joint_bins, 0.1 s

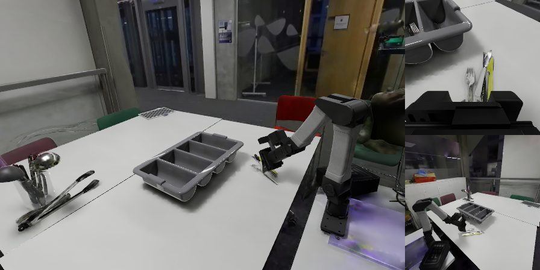R joints -25 92 31 18 3 3, 312 -153 30, 64 -36 -69, -49 -87 0, 28. Camera 14 753 646, 55 -73 -41, -81 -58 -5

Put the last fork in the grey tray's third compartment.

128 130 127 131 128 128 96
